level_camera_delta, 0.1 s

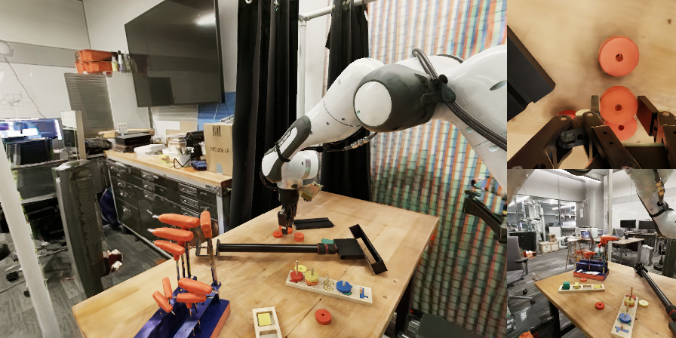R 115 443 839, -1 100 0, -48 -1 -88, 36. Camera 475, -1 24 97, 100 3 0

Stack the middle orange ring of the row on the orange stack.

R522465486500527498464
